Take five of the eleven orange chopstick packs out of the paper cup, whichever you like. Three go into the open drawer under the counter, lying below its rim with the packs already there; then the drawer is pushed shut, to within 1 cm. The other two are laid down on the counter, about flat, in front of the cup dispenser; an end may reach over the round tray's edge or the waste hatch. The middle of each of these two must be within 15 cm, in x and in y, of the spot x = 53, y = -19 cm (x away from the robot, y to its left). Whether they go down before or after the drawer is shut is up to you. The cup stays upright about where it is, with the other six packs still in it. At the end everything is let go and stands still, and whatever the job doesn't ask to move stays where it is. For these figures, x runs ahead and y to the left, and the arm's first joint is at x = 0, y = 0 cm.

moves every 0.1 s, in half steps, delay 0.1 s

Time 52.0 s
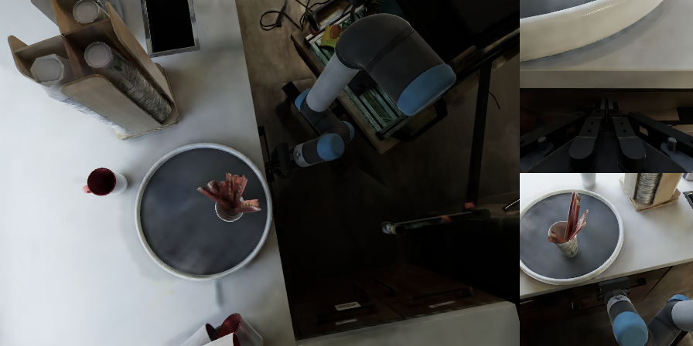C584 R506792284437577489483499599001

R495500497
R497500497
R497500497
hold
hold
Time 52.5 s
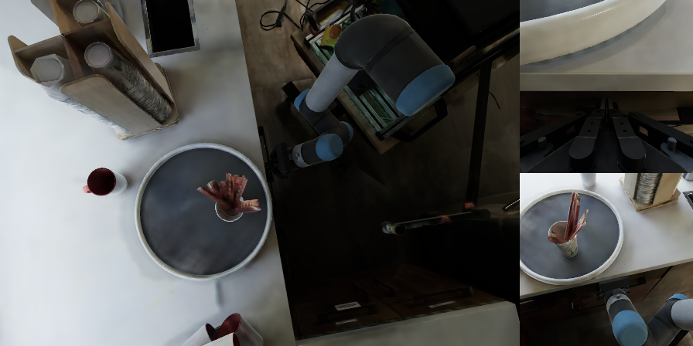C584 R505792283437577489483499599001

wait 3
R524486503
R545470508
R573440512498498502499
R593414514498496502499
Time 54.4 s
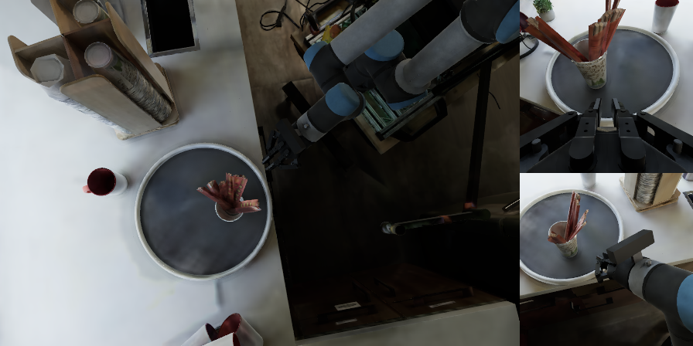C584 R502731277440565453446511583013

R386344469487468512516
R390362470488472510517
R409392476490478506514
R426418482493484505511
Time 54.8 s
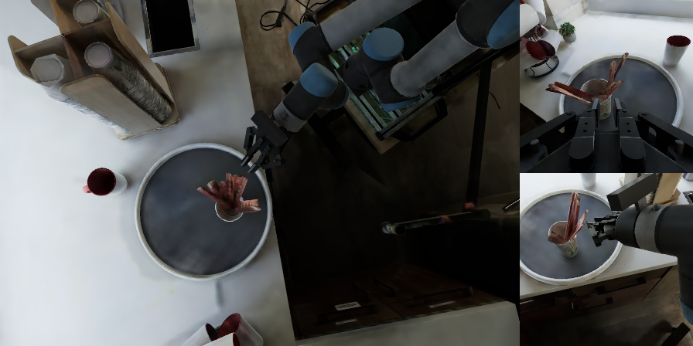C584 R489712273445558441434513574021

R451446489495490503506
R471468494498494502500
R484484497
R492494498
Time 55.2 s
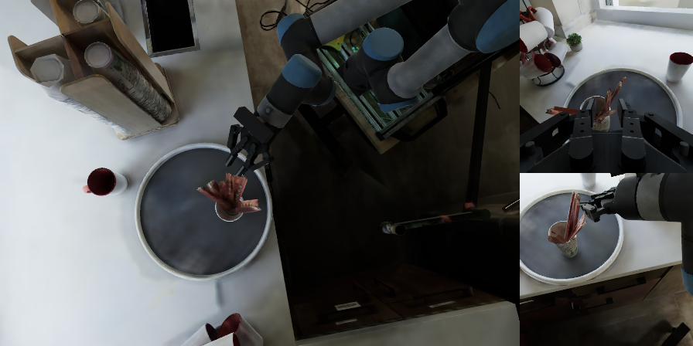C584 R482704271447556436430513570030

hold
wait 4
R494516490
R486534481
R478546471498500502500
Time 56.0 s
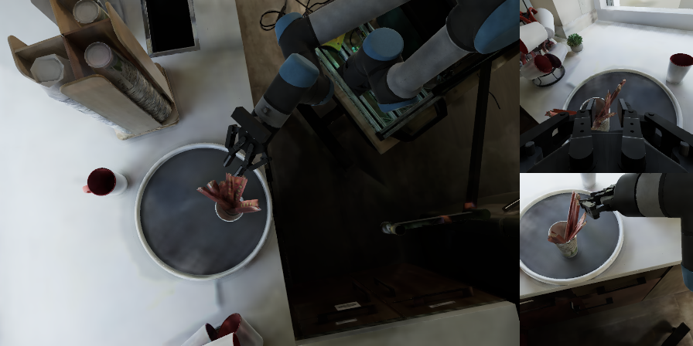C584 R481704270447556436429513570030

R473554465
R473552463
R475548464
R477542466
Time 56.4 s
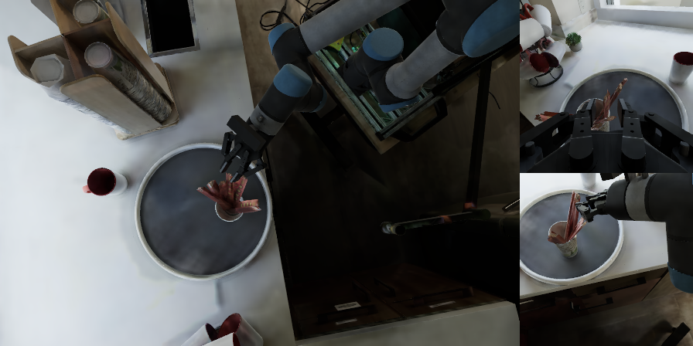C584 R478709267447555436429514570030

R478534469
R485524476
R491514484
R496508491500500500470
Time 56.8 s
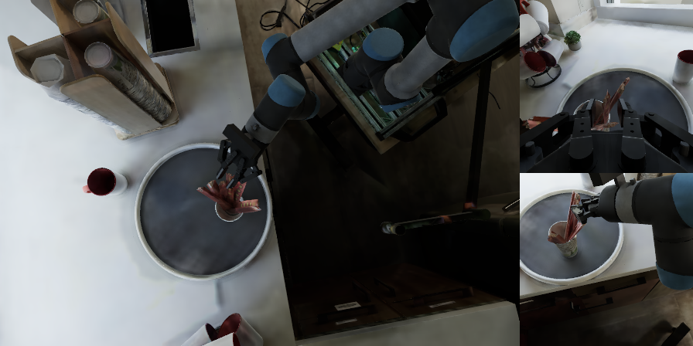C584 R475714263447555436429514569030

R499504494500500500470
R499500496500500500470
hold
R500498498500500500481
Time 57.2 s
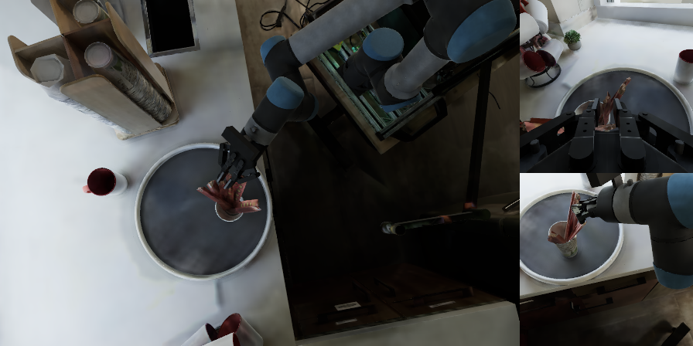C584 R475715263447555436429514569012

R500500500500500500495
hold
hold
hold
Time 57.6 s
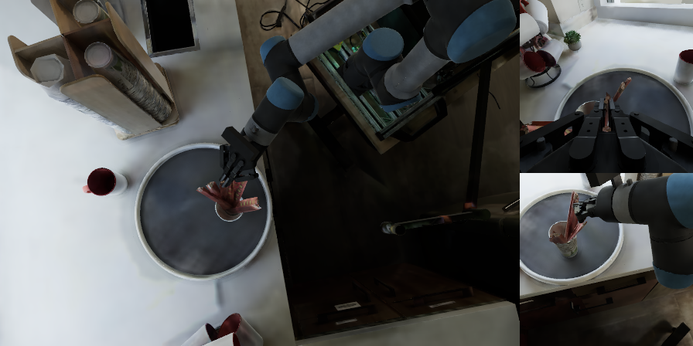C584 R474715262447555436429514569004

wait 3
R501486504
R503470507
R504454511
R503440513
R504426517
R504416519
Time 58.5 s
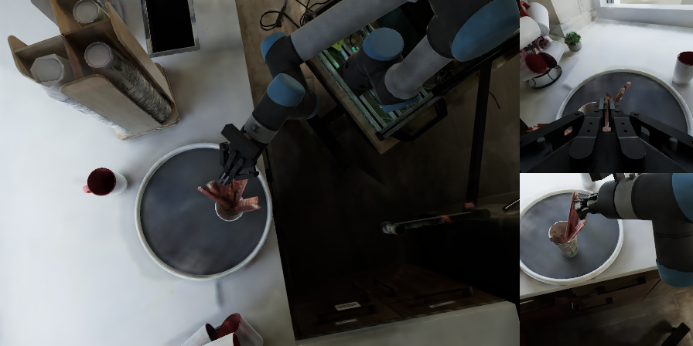C584 R475711263448556436429514570004

R504406521
R505402522
R505396524
R507394524
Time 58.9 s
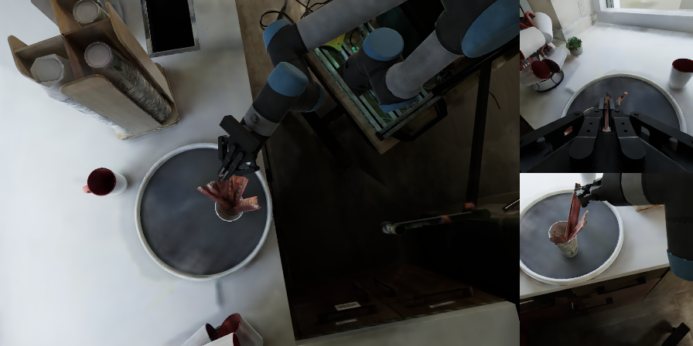C584 R475701266448556436429514570004

R507384526
R508376528
R509366526
R511360523
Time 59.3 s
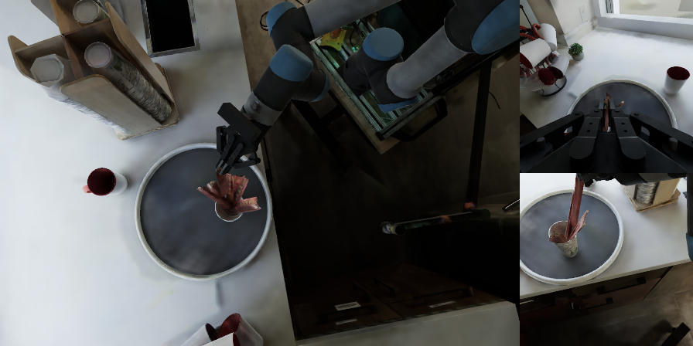C584 R476688269448556436429514570004

R516356510
R520354494
R521372488
R520390484
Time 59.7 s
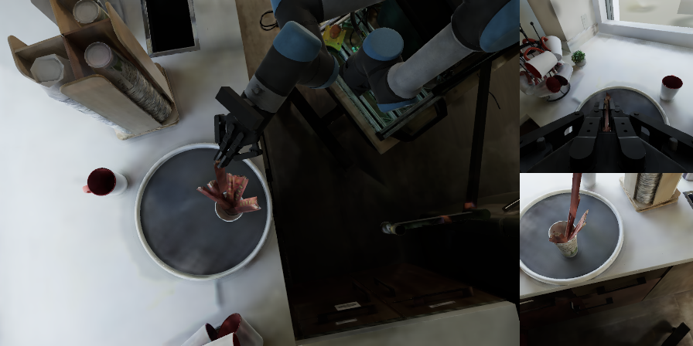C584 R477672270448556436429514570004

R515422487
R512448490
R507470495
R507482497
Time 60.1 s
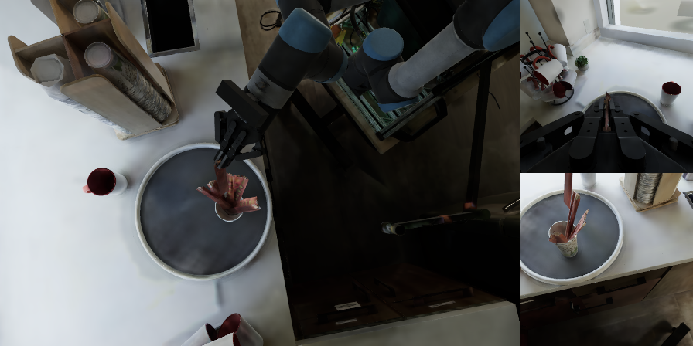C584 R478662269448556436429514569004

R504488499
R504492499
R502496500
hold
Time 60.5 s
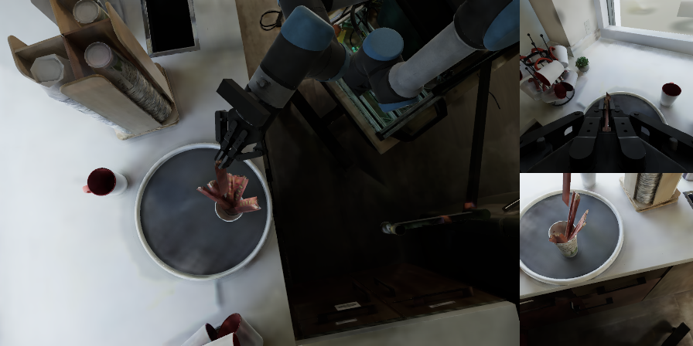C584 R479660268447556436429514569004

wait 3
R490500526496506491496
R482496553490514481496
R468490601483526464496
R455482642476536450496
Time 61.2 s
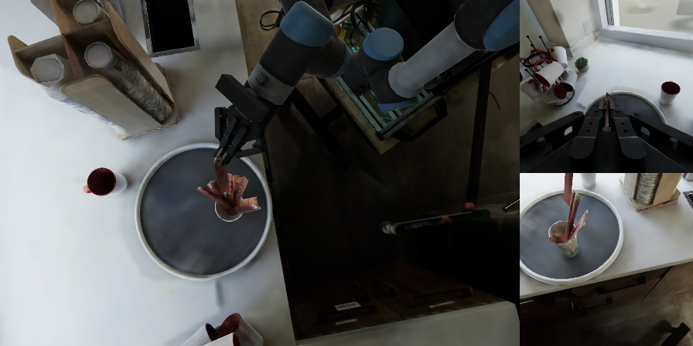C584 R478660271448556436431517571004

R444492670471546436496
R440502690468550430496
R440536692465554425496
R440566688464556422496
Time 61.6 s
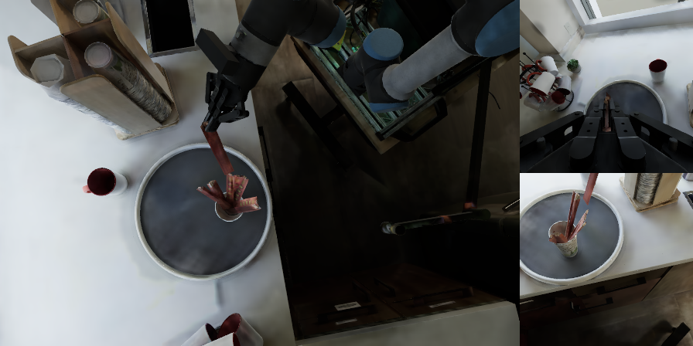C584 R472659290451562438451539578004

R445600676466556423496
R449626665465554425496
R453652649467552427496
R457670638468550430496
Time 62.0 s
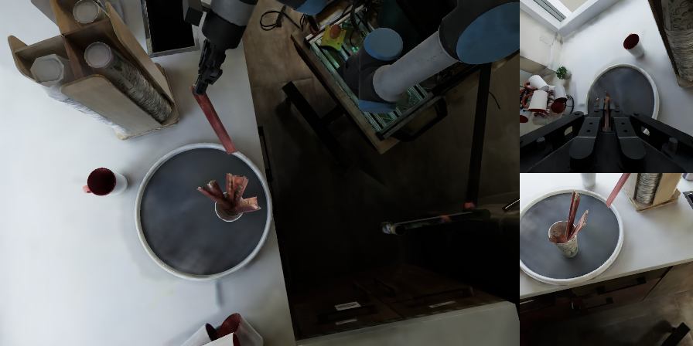C584 R465669311458567440485561578004

R460682628468548432496
R461690621469548434496
R464694617469546434496
R465696615471546434496
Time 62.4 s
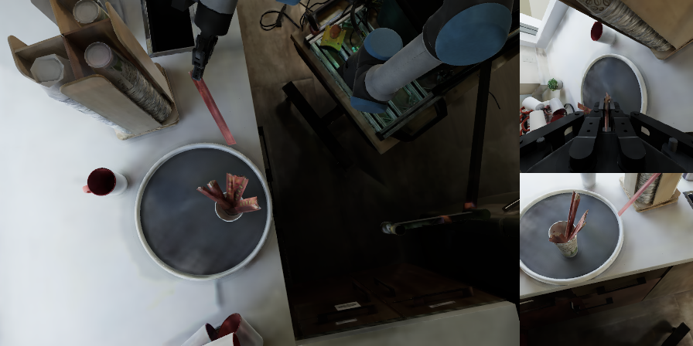C584 R460690327465571439519570569004

R465698613471546434496
R465698613471546434496
R467698614471546434496
R467698612471544436496
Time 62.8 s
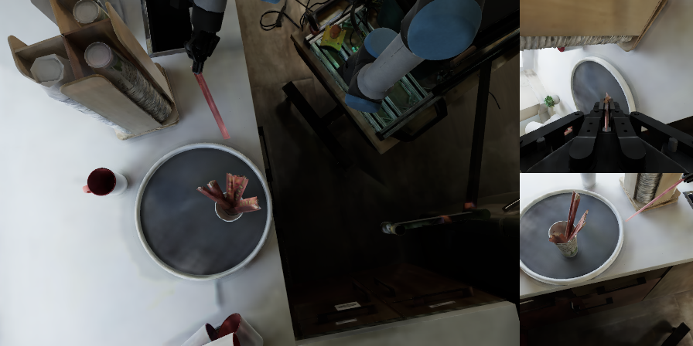C584 R456712340472572436549568554004

R467698612471544436496
R468700610471544436496
R469700602472542441496
R474700592475538445496
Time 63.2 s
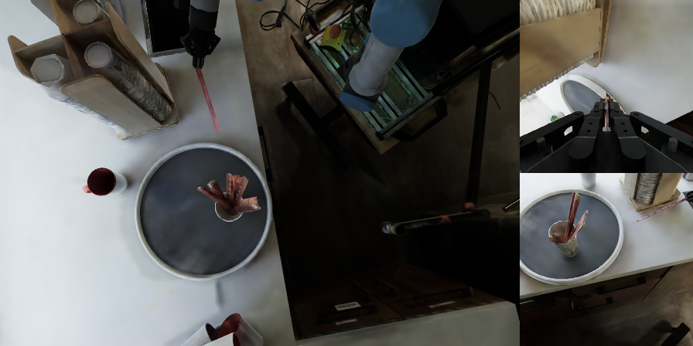C584 R451735354478571433574557536004

R481686568480528459496
R488670546488518473496
R494638525491512484496
R499610514496506491496
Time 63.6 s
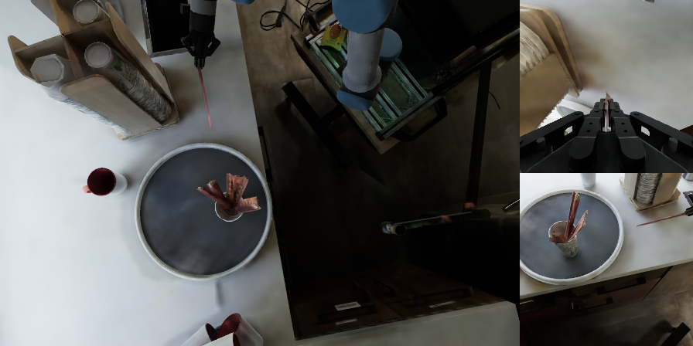C584 R448757363482569429587544521004

R501576506497504495496
R502548502
R502530500498500498515
R502518500498500498515
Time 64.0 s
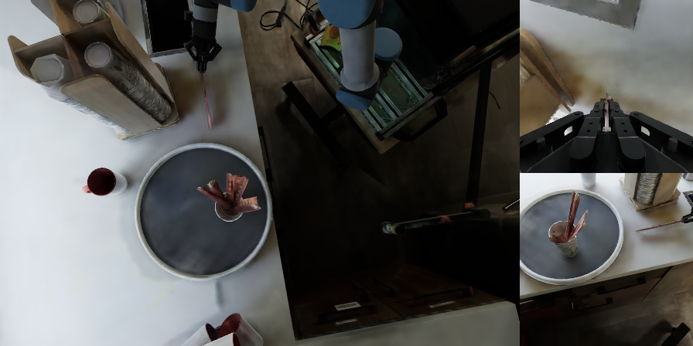C584 R448767364482568429588543519004

R502512500498500500515
R502508500498500500515
R502504500500500500508
hold
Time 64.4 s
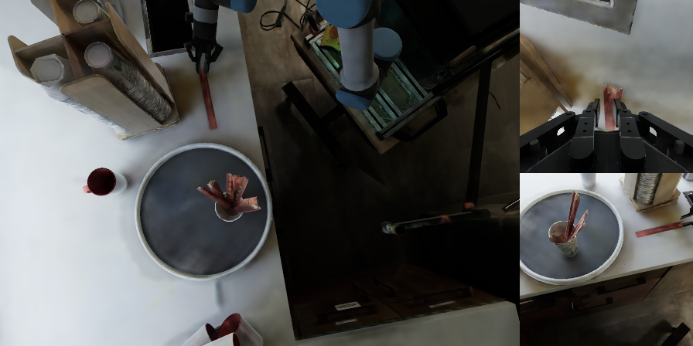C584 R448769364483568429589542519019

hold
hold
hold
hold
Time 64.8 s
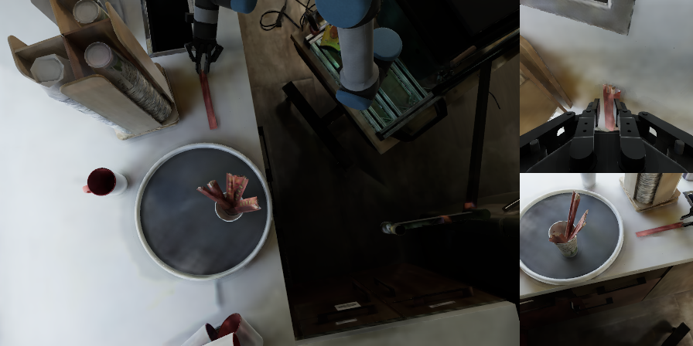C584 R449769364483568429589542519019

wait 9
R502472511
R504444519
R511402517503496507500
R516370512506492511500
R527364461516482530500
R536366412525470546500
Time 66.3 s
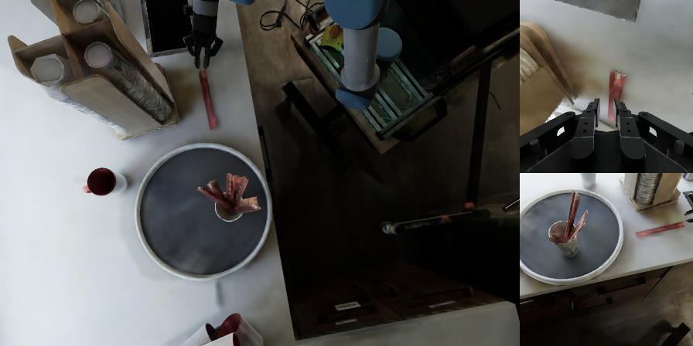C584 R450759365482568429587544521019

R542380366532462560500
R547392332536456567500
R549400314539452572500
R551404304541450575500
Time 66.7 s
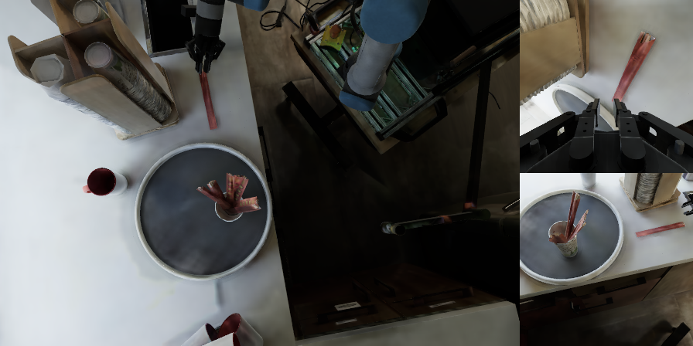C584 R454744352476572435572558538019

R552406299541450576505
R553406297540450578505
R553406297540450578507
R553406297540450578507
